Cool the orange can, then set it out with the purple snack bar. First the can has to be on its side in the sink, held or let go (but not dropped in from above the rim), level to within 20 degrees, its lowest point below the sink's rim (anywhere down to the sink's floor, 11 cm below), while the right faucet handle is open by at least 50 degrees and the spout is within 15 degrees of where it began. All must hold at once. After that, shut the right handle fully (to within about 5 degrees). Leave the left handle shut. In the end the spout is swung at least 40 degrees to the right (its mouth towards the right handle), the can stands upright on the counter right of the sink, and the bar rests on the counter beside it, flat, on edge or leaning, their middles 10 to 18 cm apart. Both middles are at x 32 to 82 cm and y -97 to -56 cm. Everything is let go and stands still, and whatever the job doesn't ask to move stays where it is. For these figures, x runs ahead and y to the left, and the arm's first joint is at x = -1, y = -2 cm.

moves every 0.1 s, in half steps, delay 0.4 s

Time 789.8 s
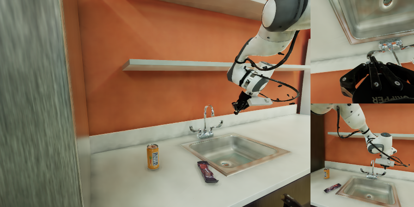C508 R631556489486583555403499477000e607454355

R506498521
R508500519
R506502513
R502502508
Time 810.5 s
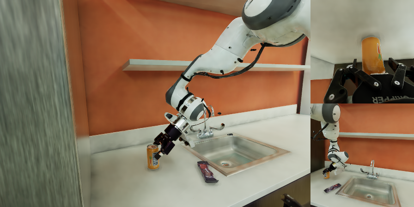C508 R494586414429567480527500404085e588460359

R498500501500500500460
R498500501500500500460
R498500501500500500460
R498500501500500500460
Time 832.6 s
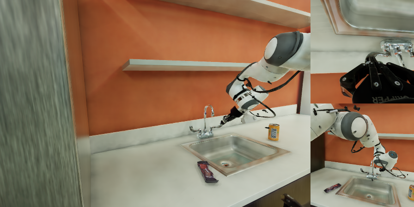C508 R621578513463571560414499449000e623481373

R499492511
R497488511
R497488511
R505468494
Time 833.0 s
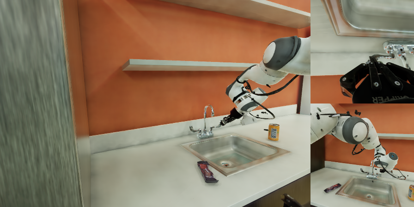C508 R622581515464570561413500450000e623484375

R514448477
R517418447502498499540
R517392411500494500540
R497398382498492501540
R476416361496488501540
R464444362494488500540
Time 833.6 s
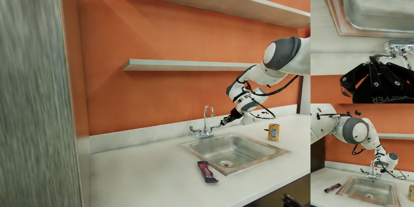C508 R623580515465570562413500451002e623483374

R451462360494488500540
R442472359493488498540
R447478368495488497536
R449478367495490497526
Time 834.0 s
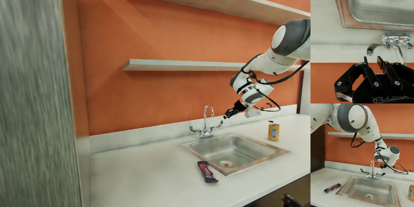C508 R625566509465568564413501451035e625472368

R450476365495490497518
R456478371496490495509
R443480383496490495500
R433482397496492495500
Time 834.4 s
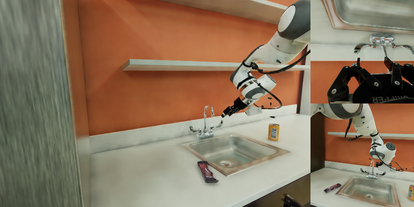C508 R617562498462569561415500447071e623462360

R430492429496494495500
R437504459498494494500
R445512483496496495500
R453518502
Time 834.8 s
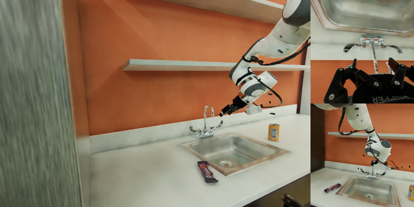C508 R609558489459570559417499444085e620455354

R460522519
R466526531
R496526535
R523522533498498499500
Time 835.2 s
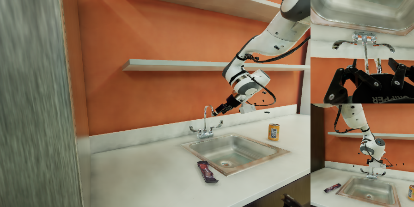C508 R599557487459570558418500442085e617454353

R546518528498490499500
R557512522498480499500
R556508518498472501500
R557506522498468501500
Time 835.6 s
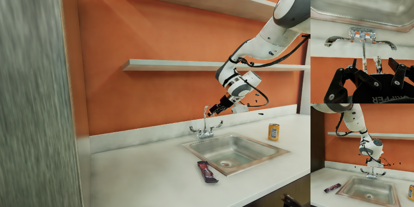C508 R593558493459571558418500442085e616457357

R555504529499466502500
R548504533501466502500
R535504525501472502500
R526504523500474500500
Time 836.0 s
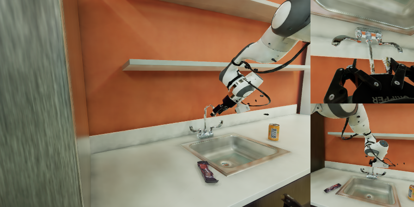C508 R600560499455571554423501436085e618462361

R517504522500476500500
R514504519500478500500
R513504515501480502500
R509504510501484502500
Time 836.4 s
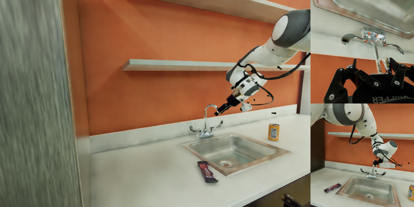C508 R606560504449571548432500427085e623469366

R508502506501484502500
R508502506500484500500
R508500506500482500500
R508500506500484500500
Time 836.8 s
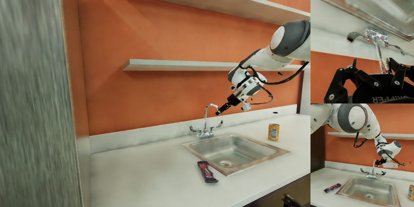C508 R608560508445571544438500422085e624475369

R507500502500486500500
R505500496500490500500
R504500493498492501500
R503500489498492501500
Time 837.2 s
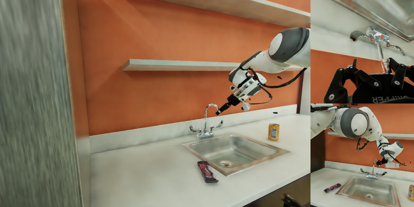C508 R609560511443571541442500419085e625479371

R502500485498492499500
R502500485498492499500
R502498485498494499500
R498496488
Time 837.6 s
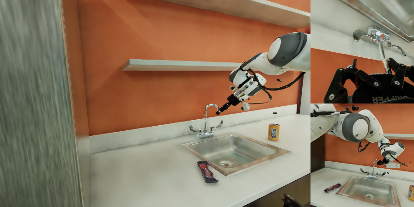C508 R610560512442571541443500418085e626482373

R497496490
R496496493
R496496495
R499496496
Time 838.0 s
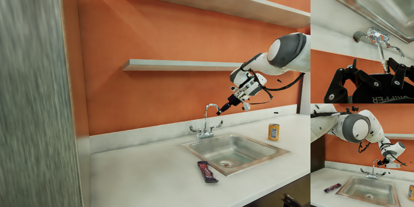C508 R610561511442571539445500417085e626483373

R499496496
R501496496
R501496496
R499498496
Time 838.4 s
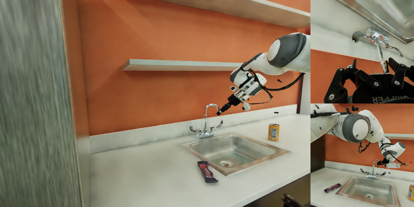C508 R610561511441571538446500416085e626483373

R499500496
R499500496
R499502496
R499502496
